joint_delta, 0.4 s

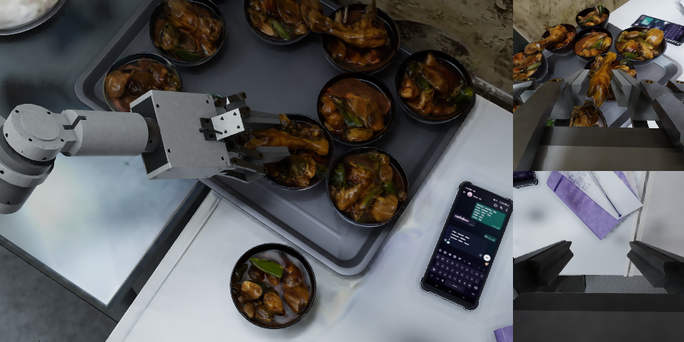R joints 131 -51 -82 -100 52 139 28, 406 -474 178, 3 1 -100, 0 -100 -1, 74. L joints 25 71 2 -90 -17 54 -71, 576 36 93, 59 -41 -69, -66 -74 -12, 32. Camera 236 -162 1043, 29 19 -94, 55 -84 0

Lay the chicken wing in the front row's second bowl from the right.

L500500500500500500500515
